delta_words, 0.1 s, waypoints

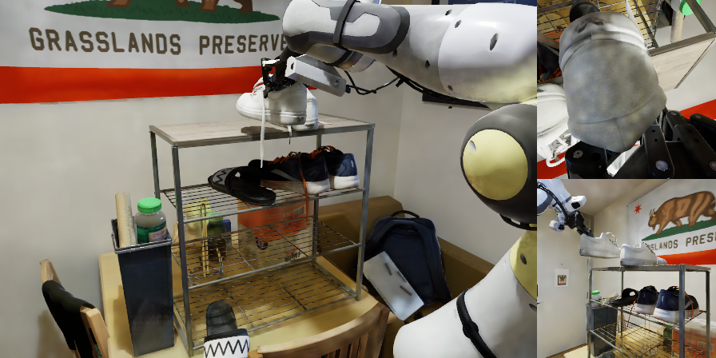R 2 77 961, -50 64 59, -86 -32 -39, 10. Camera 818, 0 29 96, 100 0 0

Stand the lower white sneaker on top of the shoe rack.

R left 20 up 10 away 50 tipaway 1 close 10
